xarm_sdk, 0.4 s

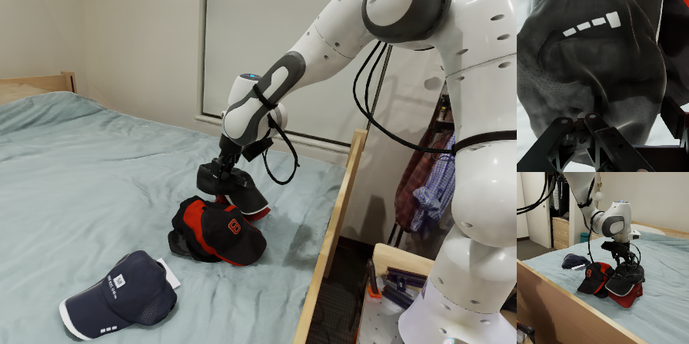R 643 -228 150, 27 -9 -96, 4 100 -8, 58. Camera 193 529 578, 36 -84 -42, -90 -43 10
arm.set_servo_cartesian([643.1, -228.3, 149.6, -175.1, 15.9, 179.0])
arm.set_gripper_position(564)

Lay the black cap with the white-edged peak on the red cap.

arm.set_servo_cartesian([642.3, -227.7, 152.0, -175.1, 15.9, 179.0])
arm.set_gripper_position(249)
